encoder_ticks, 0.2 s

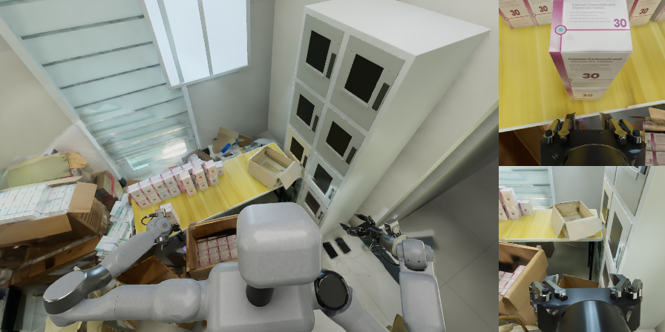R joints -132 51 110 122 49 -33 -53, 300 -445 264, 74 32 -60, 40 -92 0, 88. L joints -30 -4 88 -114 -124 27 -43, 416 419 45, 38 8 -92, 22 -97 0, 41. Camera -119 21 1212, 63 -3 -77, -8 -100 -2
541,2628,3295,3437,2609,1667,1449,88,1705,2001,3045,755,641,2351,1555,41

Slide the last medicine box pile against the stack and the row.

541,2628,3295,3437,2609,1667,1449,88,1711,1920,3045,863,583,2404,1578,40
